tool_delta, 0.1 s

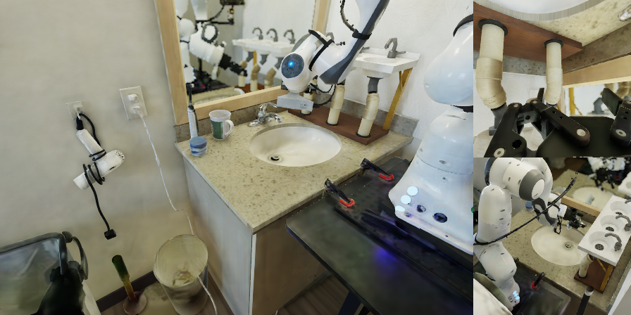R 277 315 1003, 33 48 81, -92 -2 38, 88. Camera 489, -1 55 84, 100 1 0

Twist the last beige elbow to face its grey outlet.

R498489487506497500500
